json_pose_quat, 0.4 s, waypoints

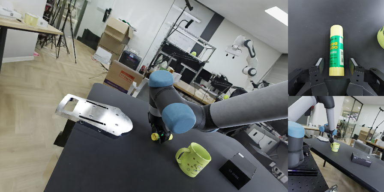R 554 368 27, 39 -41 -83, -72 -69 0, 53. Camera 6 495 339, 94 2 -33, 18 -86 48
{"arm": {"position": [0.554, 0.368, 0.027], "rotation": [0.116, 0.879, -0.374, 0.270], "gripper": 0.053}}

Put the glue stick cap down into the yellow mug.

{"arm": {"position": [0.542, 0.379, 0.024], "rotation": [0.154, 0.850, -0.361, 0.352]}}
